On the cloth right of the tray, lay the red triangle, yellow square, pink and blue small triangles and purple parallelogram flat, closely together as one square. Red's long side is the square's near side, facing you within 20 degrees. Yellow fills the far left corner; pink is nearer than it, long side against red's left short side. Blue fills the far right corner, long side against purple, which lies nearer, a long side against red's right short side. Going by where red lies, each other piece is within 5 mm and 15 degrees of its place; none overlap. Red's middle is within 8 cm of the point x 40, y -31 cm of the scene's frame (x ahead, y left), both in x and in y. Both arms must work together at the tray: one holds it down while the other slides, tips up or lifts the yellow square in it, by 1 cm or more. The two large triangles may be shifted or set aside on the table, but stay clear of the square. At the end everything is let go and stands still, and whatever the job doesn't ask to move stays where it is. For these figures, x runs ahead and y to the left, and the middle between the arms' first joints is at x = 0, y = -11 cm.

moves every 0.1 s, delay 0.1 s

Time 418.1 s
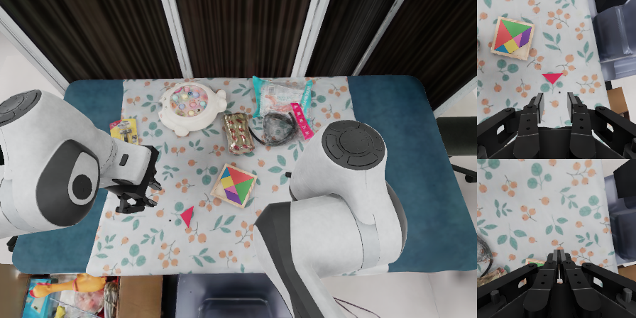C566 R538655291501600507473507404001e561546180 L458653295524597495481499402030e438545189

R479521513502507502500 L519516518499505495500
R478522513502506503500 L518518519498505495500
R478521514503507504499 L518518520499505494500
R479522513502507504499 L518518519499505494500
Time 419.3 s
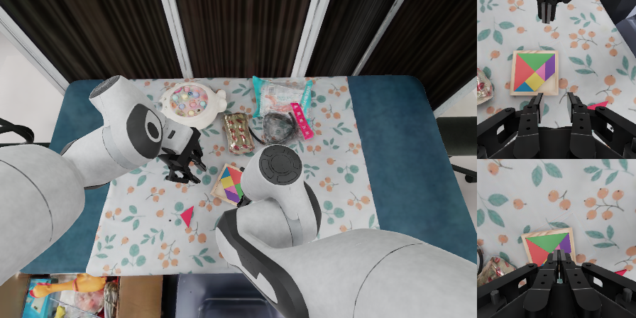C566 R511684306487598517445507417001e556549218 L480678317542589481459500409030e446555230

R477525514503507506499 L519521519497505495500
R480524512502507506499 L518522520498505495500
R484523511502507506499 L519523519498505495500
R486520510502507506499 L518521518497505495500
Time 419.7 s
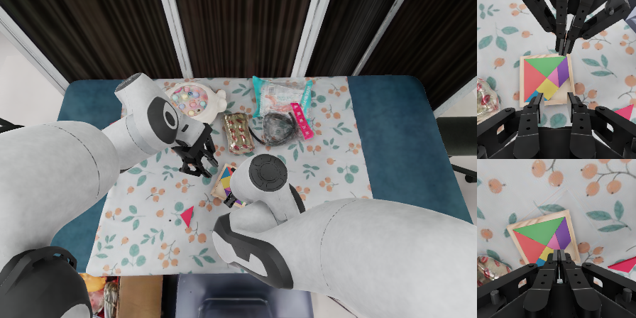C566 R502693310481596521436504423001e554554231 L487687325546585475453500412030e449563242

R491512507502504503499 L511513511498503497500
R495507504501503503499 L508509509498503497500
R496503503501504504499 L508508507498503497500
R496506503502505505499 L510514509498503497500
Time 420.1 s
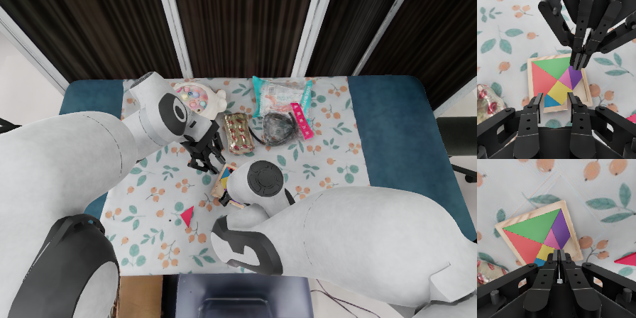C566 R499697312477594524431502428001e552557237 L491692328548582470448499414030e450571250

R497508501501504503499 L508514509499503497500
R497505501501503502499 L506507506499502497500
R497502502 L503502504
R499501502 L503504503498502498500
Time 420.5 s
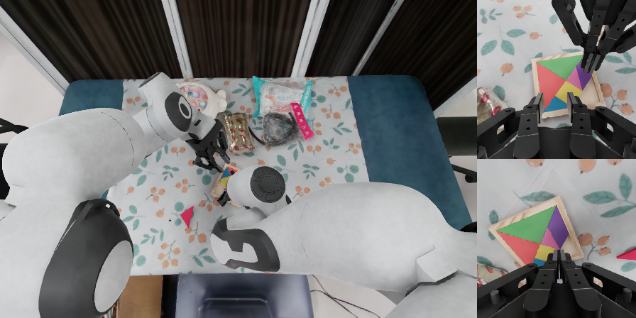C566 R498699313475593527428500431001e552558239 L493696331550580468446500416030e450576255

R500502501 L505505503498504497500
L504506505498504497500
L502507504498503498500
L502505502498503498500
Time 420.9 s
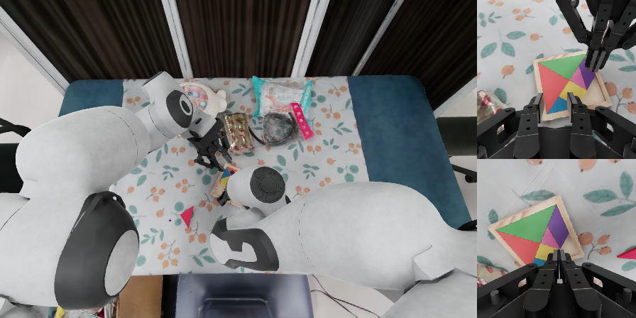C566 R498699313475593527428500431001e552559239 L495698332551578463442500418030e450580258

L502503502
hold
hold
hold
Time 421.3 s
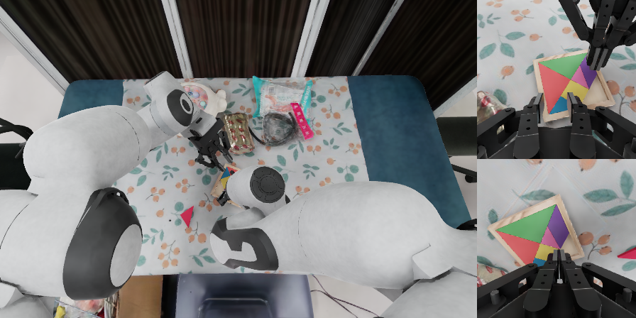C566 R498699313475593527428500431001e551560240 L495699333552577462441500419030e449583260

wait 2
R498508501 L499507500
R496514502500501501499 L498513500
R495516502 L498516501
R498508502 L499510502
R500505501 L500506502
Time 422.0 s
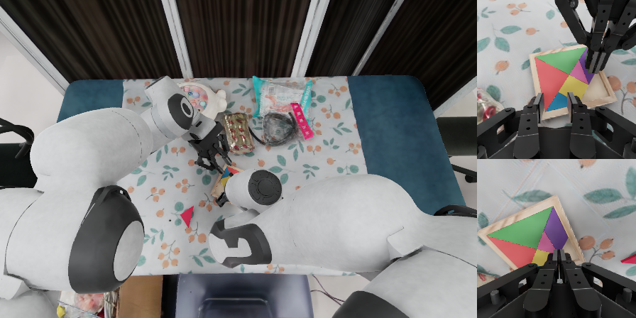C566 R497705313474593527427500431001e550562244 L494704333551577461441499420030e449584261

R500505500 L500506501
R500508499 L500509500
R500507500 L501509501
R500507501 L501508502
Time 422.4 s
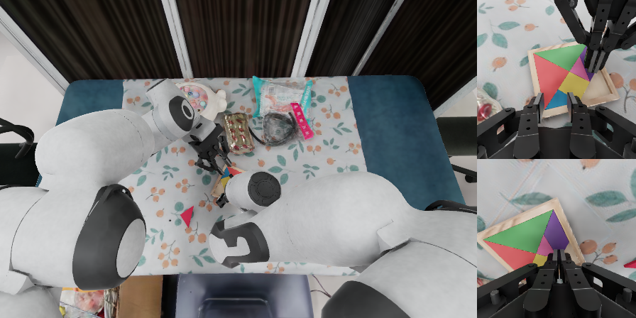C566 R497707313474593527427500431001e549564245 L494706332551577461441499420030e449586261

R499507500 L501508502
R499505500 L500506501
R500505499 L500505501
R500505499 L500505501
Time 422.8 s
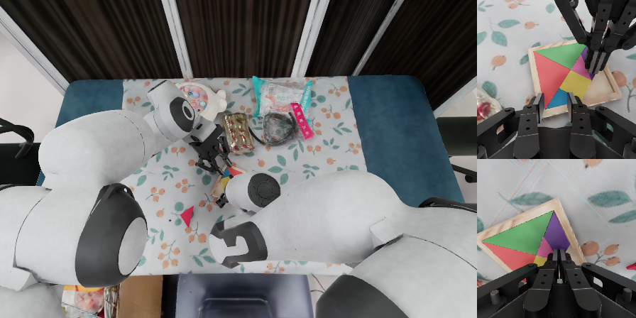C566 R496708314474593528427500431001e548565246 L494707333552576461441499420030e449587262

R500505499 L500505501
R500505499 L500505501
R500505499 L500505501
R500505499 L500505501
R500505499 L500505501
R500505499 L500505501
R499504499 L500505501
R497503499 L500506501
R494503501 L500506501
R491503502 L500506501
R490503503 L500506501
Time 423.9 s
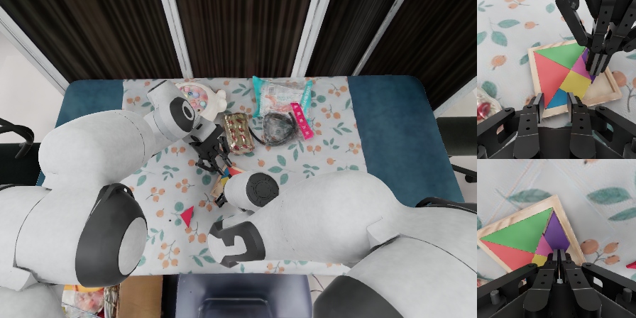C566 R495708314474592528427500431001e547565246 L494707333552576461441499420030e449587262

R490503503 L500506501
R491503502 L500506501
R492503502 L500506501
R496503500 L500506501
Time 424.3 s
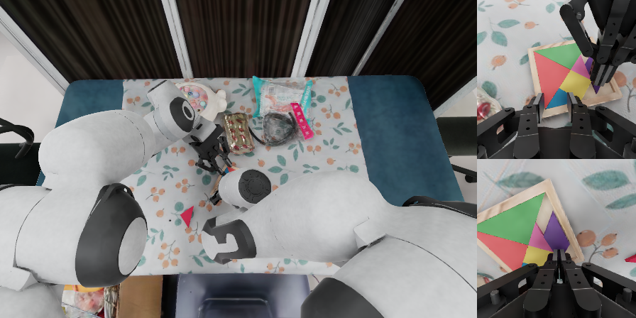C566 R491708316474592528427500431001e545566247 L494707333552576461441499420030e449587262

R499502499 L500506501
R500499499 L500506501
R501495499 L500506501
R498495503 L500506501
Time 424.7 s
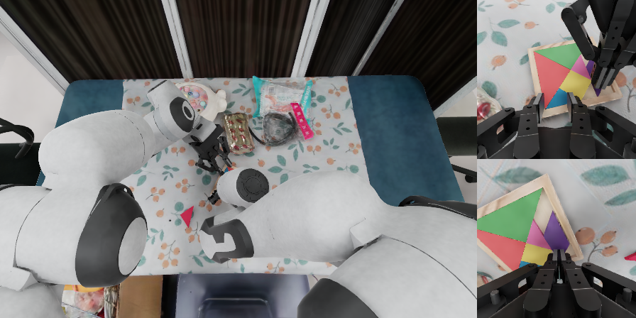C566 R491708316474593527427500431001e545566246 L494707333552576461441499420030e449587262

R495496506 L500506501
R494499506 L500506501
R495501505500501500499 L500506501
R496501505 L500506501
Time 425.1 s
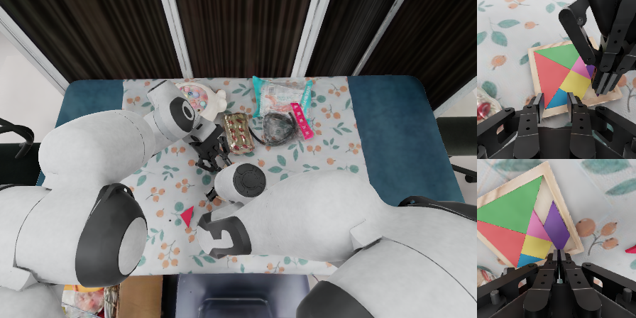C566 R489707318474593527427500432001e544566246 L494707333552576461441499420030e449587262

R495500506500501500499 L500506501
R494500506 L500506501
R497500503 L500506501
L500506501
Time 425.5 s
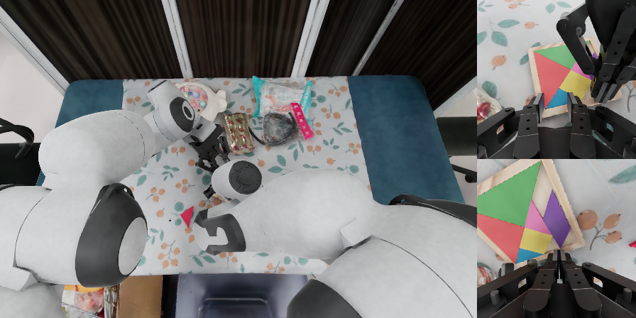C566 R487707320474593528427500432001e542567247 L494707333552576461441499420030e449587262

L500506501
L500506501
L500506501
L500506501
L500506501
L500506501
L500506501
R500500498500498500514 L500506501
R500501497500496500513 L500506501
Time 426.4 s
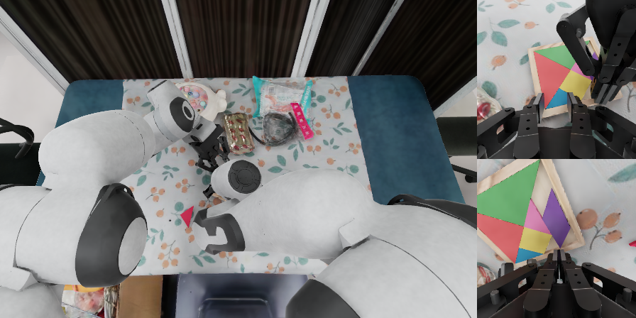C566 R487707320474593527427500432004e543567247 L494707333552576461441499420030e449587262

R502502497500497500511 L500506501
R503503499 L500506501
R501504498 L500506501
R501505498 L500506501
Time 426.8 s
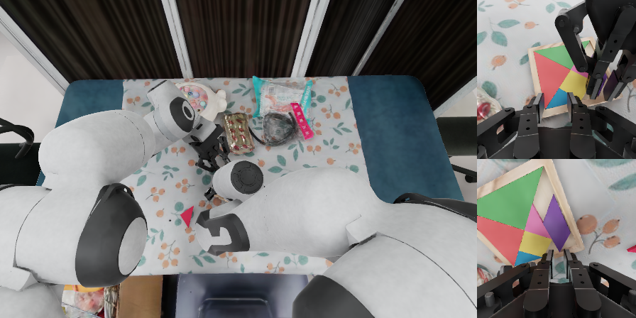C566 R488707319474593526429500430014e544567247 L494707333552576461441499420030e449587262

R502504498 L500506501
R502503499 L500506501
R501502500 L500506501
L500506501
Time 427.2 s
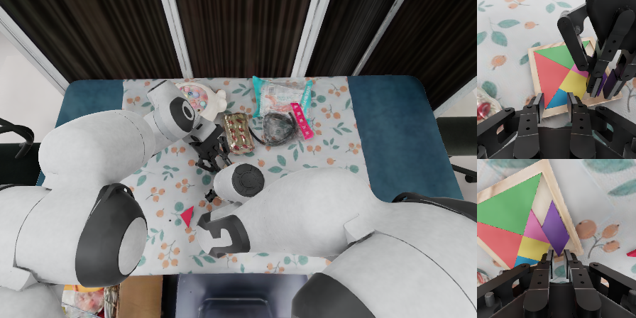C566 R488708318474593527429500430014e544567248 L494707333552576461441499420030e449587262

L500506501
L500506501
L500506501
L500506501
L500506501
L500506501
R500501501500500500486 L500506501
R500501501500500500486 L500506501
R501501501500500500489 L500506500
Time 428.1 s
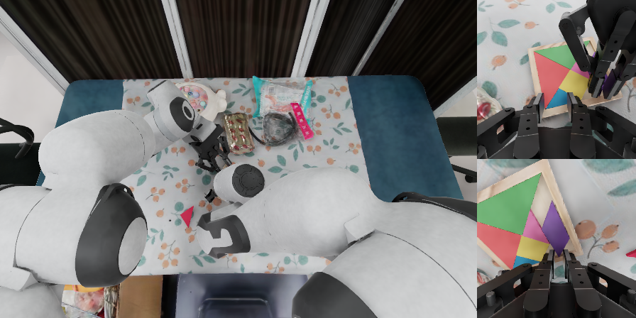C566 R488708318474593527429500430011e544567248 L494707333552576461441500420030e449587262

R501501501500500500489 L500506500
R501494501500500500489 L500506500
R501487501 L500506500
R510485500500503500490 L500506500
R520488497499505500490 L500506500
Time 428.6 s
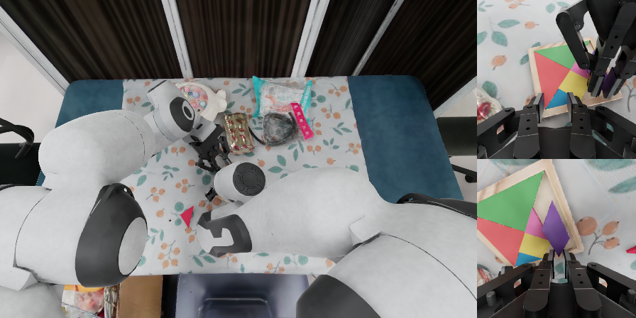C566 R489705319474592527428500431011e546566246 L494707333552576461441500420030e449587262

R532495494500506499490 L500506500
R535495496500505499490 L500506500
R527495496501504500490 L500506500
R527496496500504500490 L500506500
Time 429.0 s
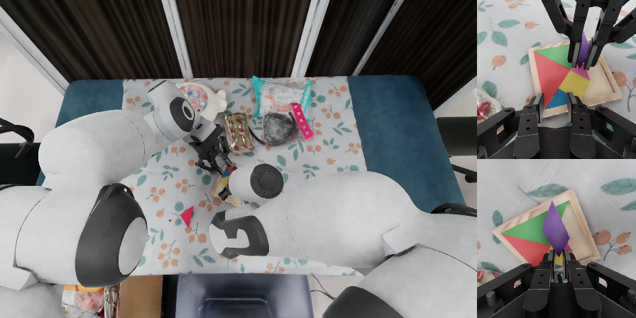C566 R502703318476593529423500436011e551562244 L494707333552576461441500420030e449587262

R531498496500504500490 L500506500
R532498495500504500490 L500506500
R533498497500504500490 L500506500
R532500495500504500490 L500506500
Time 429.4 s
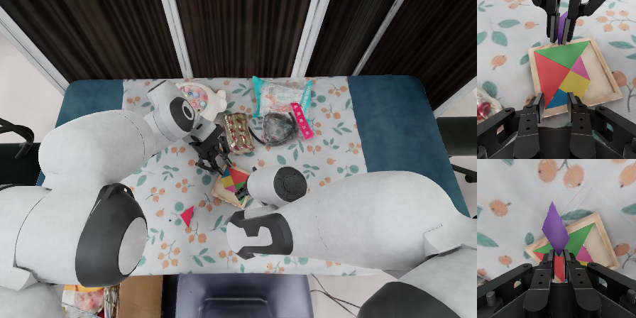C566 R515703317478593531419500442011e558560243 L494707333552576461441500420030e449587262

R531500496500504500490 L500506500
R532501496500504500490 L500506500
R530502496500504500490 L500506500
R529502496500503500490 L500506500
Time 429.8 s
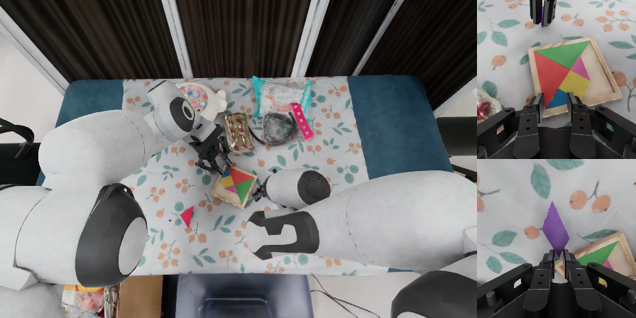C566 R528704317480593532415500447011e564560243 L494707333552576461441500420030e449587262

R517501497 L500506500
R512502498500502500490 L500506500
R511502499500503500490 L500506500
R516504498500503500490 L500506500
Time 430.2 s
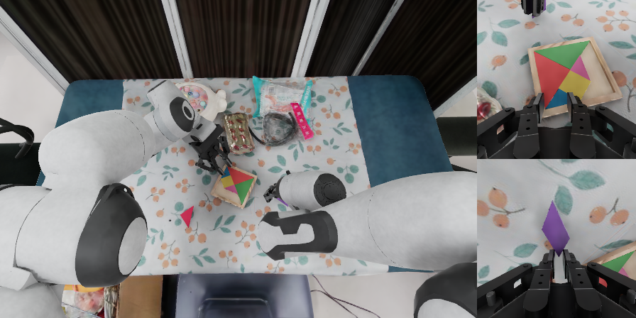C566 R535705316481593533413500450011e569560243 L494707333552576461441500420030e449587262

R515503498 L500506500
R510502499500502500490 L500506500
R505501499 L500506500
R504501499500502500490 L500506500
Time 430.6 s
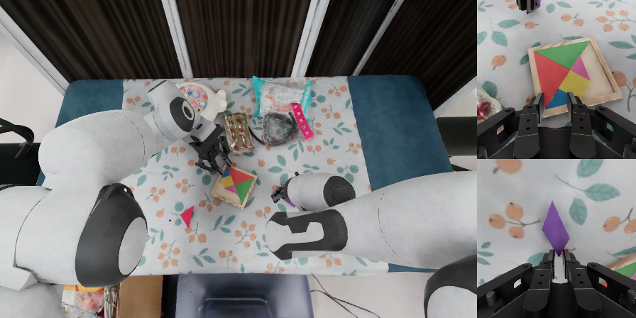C566 R540706316482593533412500452011e571561244 L494707333552576461441500420030e449587262

R506503498500503500490 L500506500
R508503498500503500490 L500506500
R507503499500503500490 L500506500
R504501500 L500506500
